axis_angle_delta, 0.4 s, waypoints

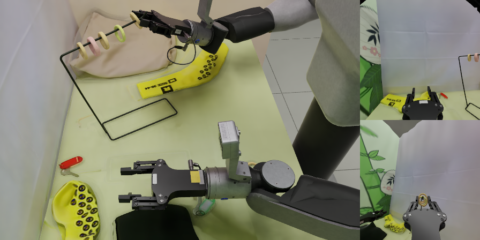R 443 -143 287, 73 47 50, 53 -85 2, 30. L 474 190 162, 100 0 9, 0 -100 0, 44. Camera 394 460 635, -3 -66 -75, -100 7 -1

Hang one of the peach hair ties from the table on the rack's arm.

right position: 1.1 0.7 -0.2; rotation: 0.64 0.03 0.77 0.2; gripper: 3.1
left gripper: 4.5
